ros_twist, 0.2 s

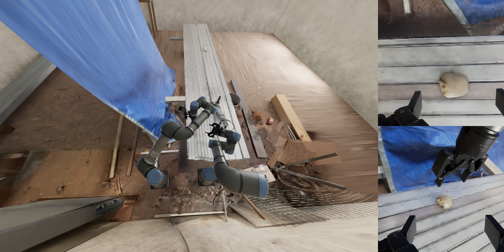R 418 -261 607, 58 62 -53, 82 -47 34, 82. L 560 -125 499, -1 0 -100, 100 -1 -1, 87. Camera -118 -8 1564, 51 -6 -86, -5 -100 4

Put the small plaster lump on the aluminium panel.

right_twist: {linear: {x: 0.000, y: 0.000, z: 0.000}, angular: {x: 0.00, y: 0.00, z: 0.00}}
right_gripper: {position: 0.082}
left_twist: {linear: {x: -0.001, y: -0.002, z: 0.000}, angular: {x: 0.01, y: -0.01, z: -0.02}}
left_gripper: {position: 0.088}
